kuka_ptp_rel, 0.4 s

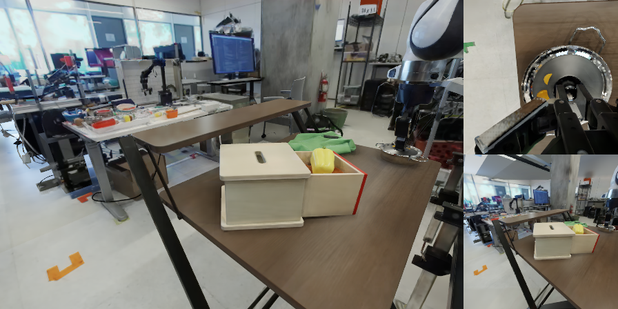R joints -14 30 -6 -131 10 162 -29, 479 -193 50, -1 0 -100, 0 100 0, 17. Camera 365 560 283, 68 -62 -39, -68 -73 -3

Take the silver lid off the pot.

PTP_REL {A1 2.76, A2 -3.56, A3 -2.26, A4 -1.54, A5 0.50, A6 -2.68, A7 5.03}
GRIP(0.0)
